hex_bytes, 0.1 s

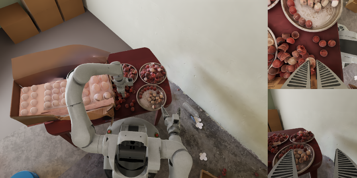R 300 1127 494, 9 35 93, 100 0 -9, 119. L -58 1222 642, 10 99 -4, 17 -6 -98, 16. Camera 1328, 2 87 50, 100 -2 0

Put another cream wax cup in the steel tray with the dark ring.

80080080080080080001C8718367C48488A980CE48
